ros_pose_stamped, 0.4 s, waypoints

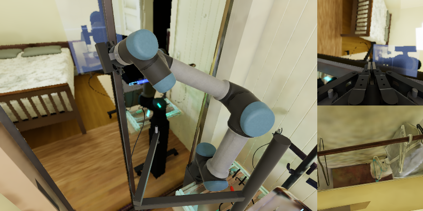R 202 441 836, 88 27 -39, 37 12 92, 1. Camera -454 484 1039, 77 -30 -56, -37 -93 0
pose: {position: {x: 0.2016, y: 0.4413, z: 0.8361}, orientation: {x: 0.493, y: 0.672, z: 0.443, w: 0.330}}
gripper: {position: 0.0012}

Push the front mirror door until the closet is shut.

pose: {position: {x: 0.2114, y: 0.3565, z: 0.8392}, orientation: {x: 0.496, y: 0.669, z: 0.444, w: 0.330}}
gripper: {position: 0.0003}
